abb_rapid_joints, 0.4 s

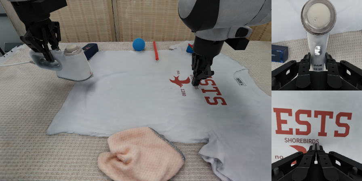R joints 1 19 3 -138 -2 156 50, 488 -215 35, -2 0 -100, -100 0 2, 1. L joints -4 11 5 -131 -2 142 61, 530 259 126, 0 -1 -100, -97 23 0, 29. Camera 102 -15 346, 74 1 -67, -1 -100 -3
T_ROB_R: MoveAbsJ [1.2,18.8,2.6,-138.1,-1.7,155.9,50.0], vmax, fine, tool0;
T_ROB_R: g_MoveTo 1.2;
T_ROB_L: MoveAbsJ [-4.0,11.1,5.4,-131.2,-2.2,142.2,61.0], vmax, fine, tool0;
T_ROB_L: g_MoveTo 28.6;

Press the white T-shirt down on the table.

T_ROB_R: g_MoveTo 0.0;
T_ROB_L: MoveAbsJ [-4.1,11.7,5.4,-130.9,-1.7,142.6,60.2], vmax, fine, tool0;
T_ROB_L: g_MoveTo 0.0;
